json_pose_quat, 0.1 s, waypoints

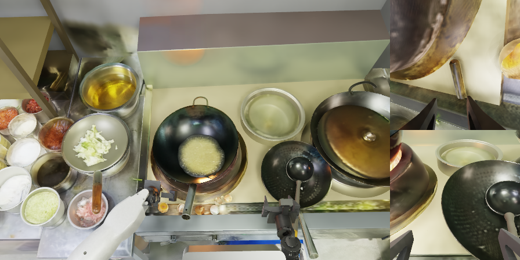R 448 -239 169, 94 1 -35, 1 -100 0, 89. L 519 261 72, 43 -1 -90, -90 11 -43, 32. Camera 73 54 1372, 50 2 -87, 0 -100 -2
{"right": {"position": [0.448, -0.239, 0.169], "rotation": [0.004, -0.822, -0.003, -0.570], "gripper": 0.089}, "left": {"position": [0.519, 0.261, 0.072], "rotation": [0.163, -0.648, 0.728, -0.150], "gripper": 0.032}}

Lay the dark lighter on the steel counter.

{"right": {"position": [0.448, -0.240, 0.168]}, "left": {"position": [0.517, 0.260, 0.069], "rotation": [0.161, -0.650, 0.729, -0.143]}}
